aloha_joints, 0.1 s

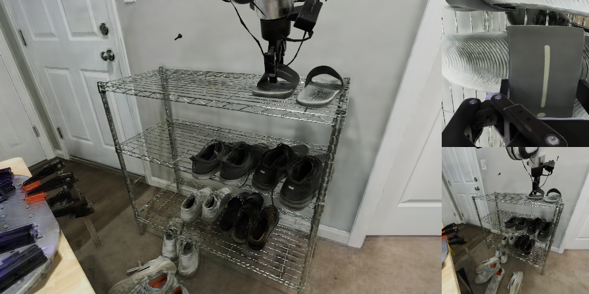R joints -34 37 20 -89 2 142 -128, 754 -205 207, 36 10 -93, -88 -30 -37, 73. Camera 127 -579 342, 63 62 -47, 69 -72 -3
[-0.593, 0.648, 0.350, -1.552, 0.043, 2.485, -2.240, 0.83]

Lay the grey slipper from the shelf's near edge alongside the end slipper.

[-0.595, 0.688, 0.358, -1.512, 0.048, 2.489, -2.259, 0.37]
